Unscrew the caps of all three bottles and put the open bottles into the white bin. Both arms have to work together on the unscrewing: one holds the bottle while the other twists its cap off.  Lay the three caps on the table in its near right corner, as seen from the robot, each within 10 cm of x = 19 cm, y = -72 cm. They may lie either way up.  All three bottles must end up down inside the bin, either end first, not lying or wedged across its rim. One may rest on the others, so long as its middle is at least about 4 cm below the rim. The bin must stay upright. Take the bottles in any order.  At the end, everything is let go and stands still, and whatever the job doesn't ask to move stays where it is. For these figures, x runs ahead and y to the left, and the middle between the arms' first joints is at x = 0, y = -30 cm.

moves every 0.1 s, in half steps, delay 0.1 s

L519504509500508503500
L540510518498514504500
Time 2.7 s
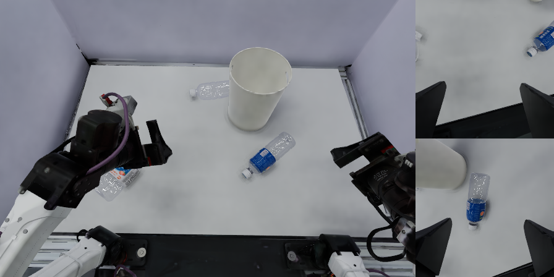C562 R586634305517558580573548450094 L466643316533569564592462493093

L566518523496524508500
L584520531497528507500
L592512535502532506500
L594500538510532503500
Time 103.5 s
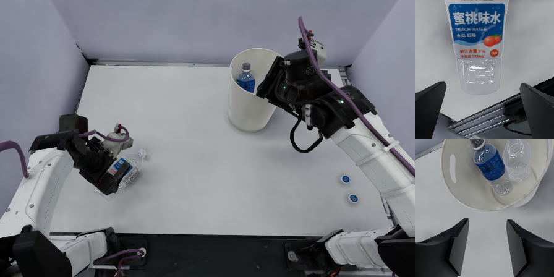C562 R541628354492557582591537483050 L424681308515598515579497439093

R494514467480500524500 L504564539510492503500
R497514465479500525500 L504564539512494503500
R498514457472502530500 L501556536510494503500
R496516451467504533500 L498542538512494503500
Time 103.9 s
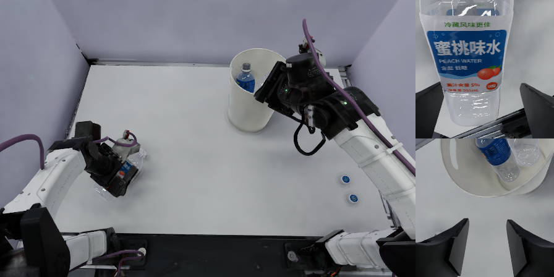C562 R539630351487562577588543481050 L426690308515598513580495440093

R493516443461506538500 L497522537514496505500
R491516437459506542500 L496512528512496503500
R489514437459506542500 L494502522510498503500
R487510435457506543500 L492498516508498504500
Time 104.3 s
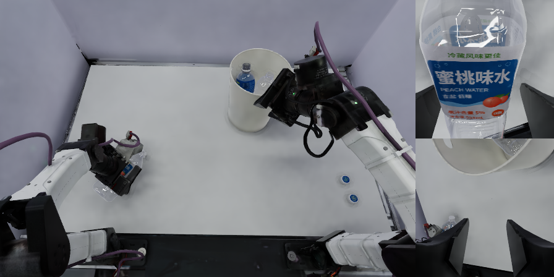C562 R538633343476571566579554470050 L427696311515598515581497441093

R486510436456504542500 L494498512505498504500
R484510437455504543500 L493498510505498504500
R484512437453502541500 L494498509504498502460
R481510437453502541500 L495498506504498502460
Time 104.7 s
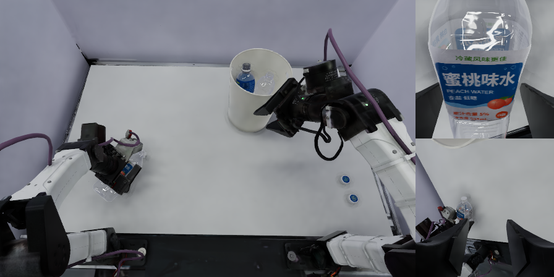C562 R537634335464577552567561457050 L426696313514598517581499441087

R481504437453502541500 L497498502503498500460
R481502437453502541500 L498498501501498502460
R481498437453502541500 L501472502500500500460
R481498437452500540500 L504444502502502499460
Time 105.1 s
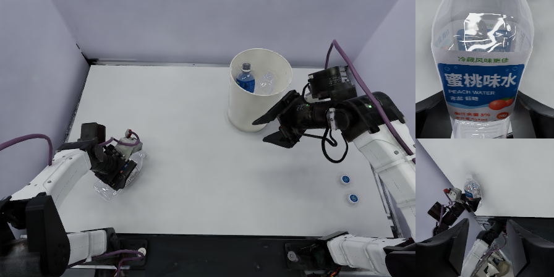C562 R535636328452579539556561445050 L426696313513597518581500442055

R481496440454500538500 L530428503504512492460
R482494444457500536500 L555418512509522486490
R485494452464500531500 L570430511510528483490
R486490453464500531500 L586446502508532477490
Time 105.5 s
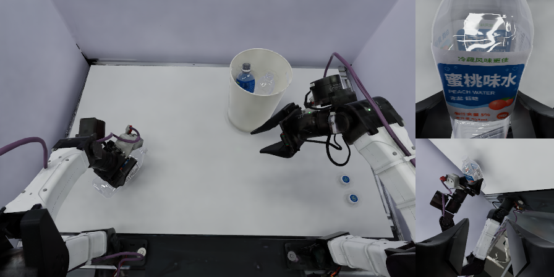C562 R533637319439576522545556431050 L429688314515597520578500438055

R489488454464500531500 L592454500507534475490
R489490458467500529500 L588456503508532474490
R491488457464500529500 L592450507513534473490
R489484458464500529500 L596448509514532472490
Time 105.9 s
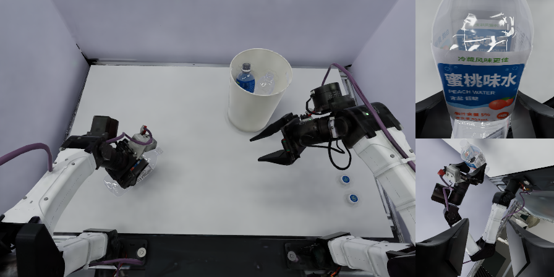C562 R531637314430571512538551423050 L441685313526595518568496427055

R491482460464502529500 L596446509514532472490
R493482466467502526500 L601444510516532471490
R496478471472502523500 L604442511515532469490
R498478477475502520500 L604442511518530470490
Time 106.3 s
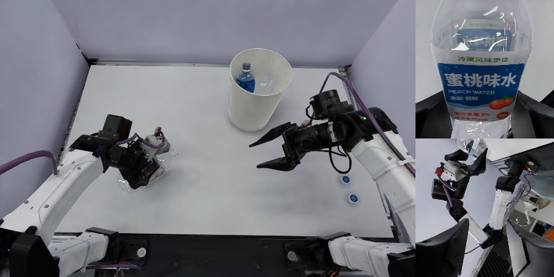C562 R530637309424565504533544416050 L453681312537592517555493417055

R497482482480502517500 L608438513518530467490
R499486486485502513500 L608436513520530466490
R500488490487502509500 L607434514518530467490
R501488492491500509500 L608432513520532466490
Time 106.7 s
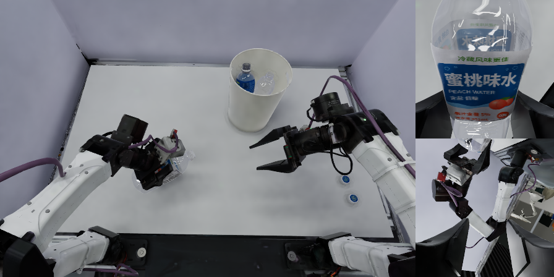C562 R529636308421561501530540414050 L466678311547587514541493409055

R501488494490500507500 L611432511520532466490
R501490494490500507500 L609436507517532465490
R501492494492500506500 L611436503515532467490
R500494497495500504500 L606436502514530468490
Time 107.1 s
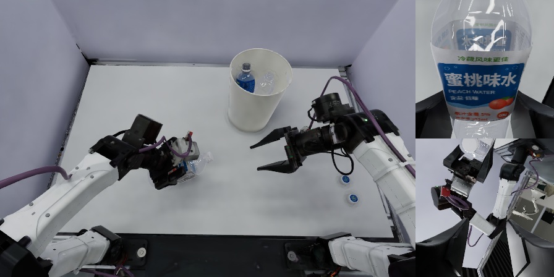C562 R530635307420560500529539413050 L479673311558581512526495404055

R499496498 L600438502515526469490
L587442501514522472490
L568448505512516476490
L558450505509516479490
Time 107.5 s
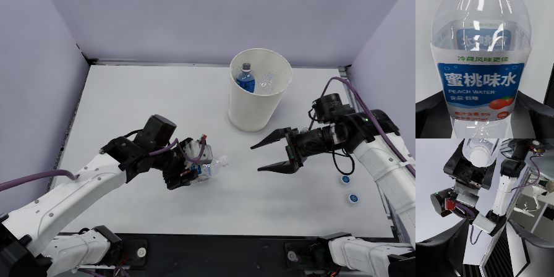C562 R530634306419558499529538412050 L489669309565575509515498401055

L552452504508514480490
L552454500508514480490
L549454496506514481490
L546456499506514481490
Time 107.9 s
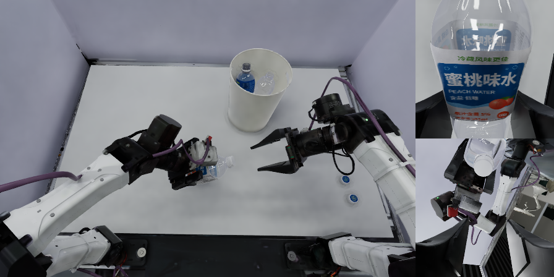C562 R530634306419558499529538412050 L493667308568573507511500401055

L544454500506512481490
L544454500506512481490
L543456498507512483490
L538458502505512484490
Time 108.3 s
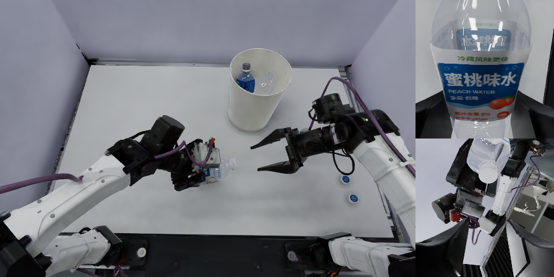C562 R530634306419558499529537412050 L496666307570571506508500400055

L535460504505510484490
L529460506504508485490
L529462506505508486490
L526464506505508486490
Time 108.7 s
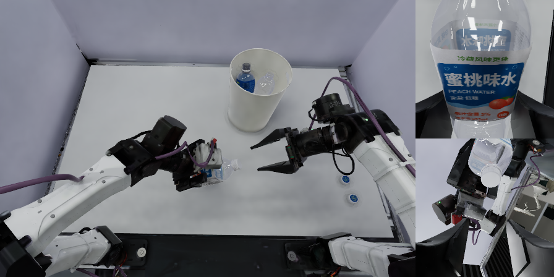C562 R530634306419558499529537412050 L497665307571570505507500400055

L526464506505508486490
L522470504503506488490
L516480501503504493490
L509492499
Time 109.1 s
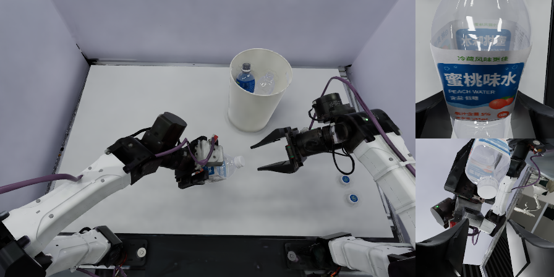C562 R529634307419558499529538412050 L500662308574567505505502400055

hold
hold
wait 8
R490512503
R480522502500500497500
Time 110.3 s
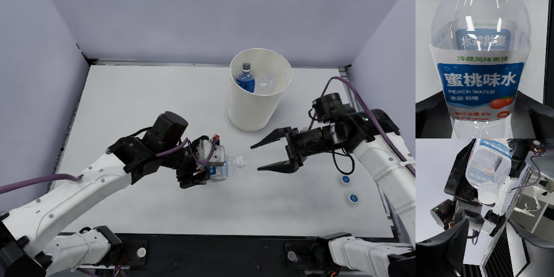C562 R529634307419558499528538412050 L501661307575566504504502400055

R474530504499500496500
R473536500495500494500
R479540498495502494500
R487536499494502495500
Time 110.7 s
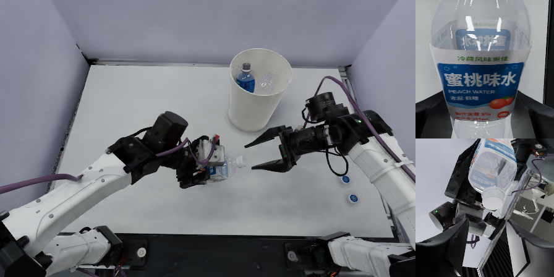C562 R526635308419559500529540413050 L501661307575566504504502400055

R490534497495502496500
R489530495495502496500
R486532495495500496500
R485532493493500497500
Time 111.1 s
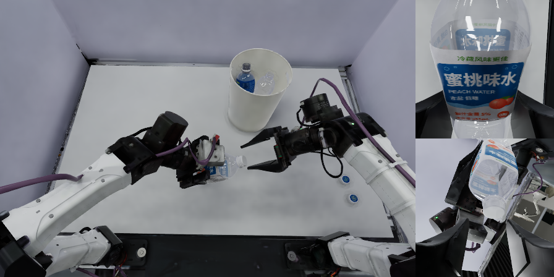C562 R524637309420560501529540413050 L501661307575566504504502400055

R488530494
R493528493493500497500
R497526492493500497500
R500522493
